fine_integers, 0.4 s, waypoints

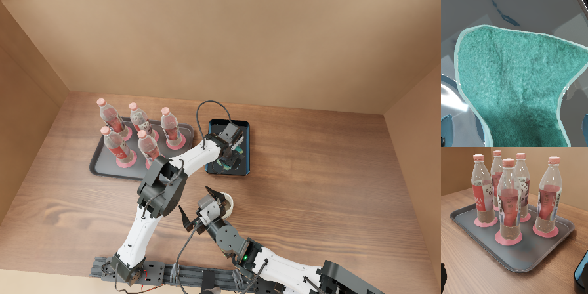R 214 62 198, 72 68 -12, 68 -73 0, 97. L 459 -33 19, 31 -17 -94, -48 -88 0, 95. Camera 26 -20 895, 48 2 -88, 8 -100 2
21379,6166,19806,-19002,-7519,-16842,9723,45946,-3326,1904,29178,-7401,5249,9508

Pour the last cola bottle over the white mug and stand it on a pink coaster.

21369,6173,19828,-19021,-7600,-16886,9812,46787,-3913,10285,28929,-7438,5777,9618
